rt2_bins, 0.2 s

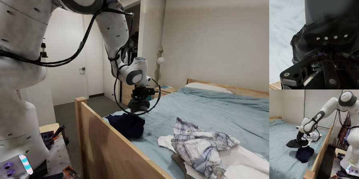R 629 36 286, 31 22 -93, -81 57 -13, 8. Camera 82 -503 594, 64 72 -26, 75 -65 6

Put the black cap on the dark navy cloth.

0 105 122 128 128 128 128 254
